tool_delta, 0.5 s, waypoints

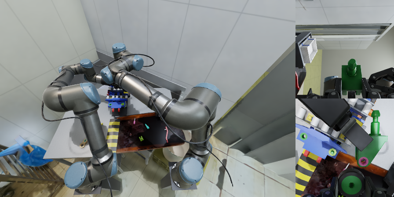R -148 626 605, 1 100 -1, 85 0 53, 43. L -175 637 669, 98 0 -22, 1 -100 1, 32. Camera 951, 2 77 63, 100 -2 0

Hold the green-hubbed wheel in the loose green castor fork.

R508506501502500499459 L500500500500500500469
